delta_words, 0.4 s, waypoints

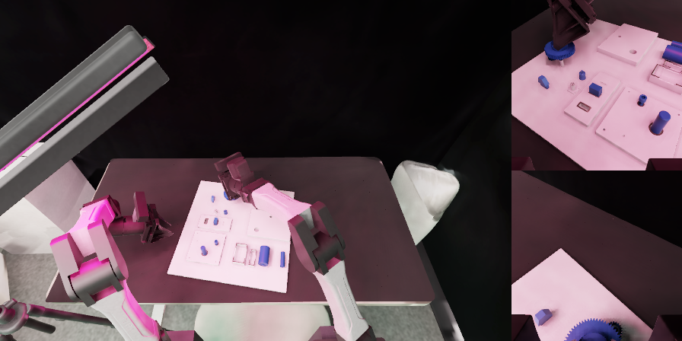R -96 814 594, -45 61 65, 82 0 57, 29. L -296 806 428, 81 48 35, 40 0 -92, 28. Camera 882, -1 76 65, 100 1 0

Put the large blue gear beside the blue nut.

R left 7 down 4 near 3 ccw 1 close 29 L right 0 tipaway 0 open 1
